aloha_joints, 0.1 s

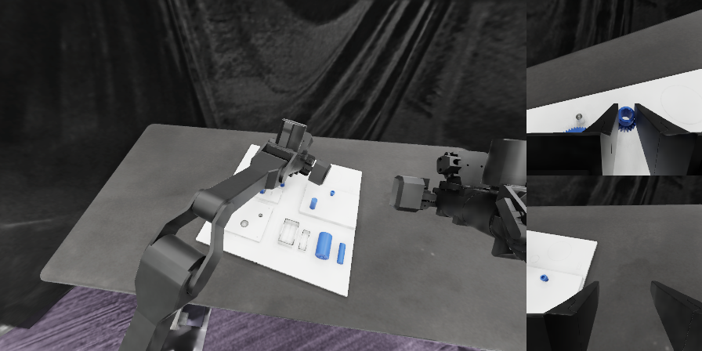R joints -4 87 65 -19 0 0, 437 -276 173, 75 -5 -66, -6 -100 0, 46. L joints -24 144 117 -9 4 4, 610 -39 66, 71 -39 -58, -49 -87 -1, 12. Camera 131 31 555, 63 7 -77, 10 -99 -1
[-0.426, 2.516, 2.049, -0.155, 0.066, 0.064, 0.14, -0.067, 1.524, 1.131, -0.326, -0.001, -0.002, 0.54]

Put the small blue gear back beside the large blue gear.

[-0.493, 2.495, 1.939, -0.069, 0.020, 0.012, 0.00, -0.067, 1.524, 1.131, -0.326, -0.001, -0.002, 0.54]
